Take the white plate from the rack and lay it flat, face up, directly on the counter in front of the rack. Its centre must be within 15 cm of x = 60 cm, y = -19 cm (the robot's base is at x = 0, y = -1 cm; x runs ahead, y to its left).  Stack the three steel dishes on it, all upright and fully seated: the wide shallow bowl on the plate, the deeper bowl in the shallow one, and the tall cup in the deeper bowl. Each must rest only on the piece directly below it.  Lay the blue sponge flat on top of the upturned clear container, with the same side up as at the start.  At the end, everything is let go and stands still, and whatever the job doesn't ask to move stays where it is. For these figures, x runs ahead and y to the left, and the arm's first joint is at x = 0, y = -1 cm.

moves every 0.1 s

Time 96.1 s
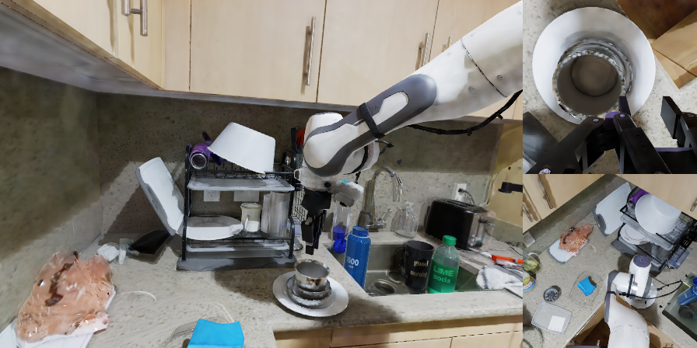C510 R539579419502600503452503413036e605471327

hold
hold
hold
hold
hold
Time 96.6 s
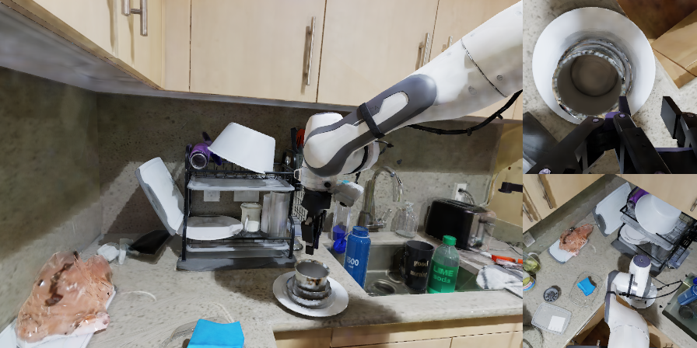C510 R539579419502600503452503413036e605471327

hold
hold
hold
hold
hold
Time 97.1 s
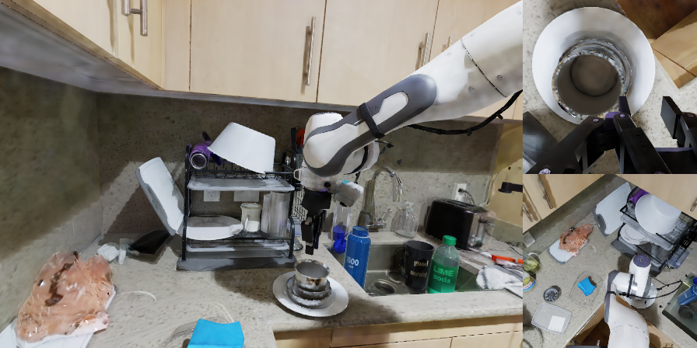C510 R539579419502600503452503412036e605471327

done
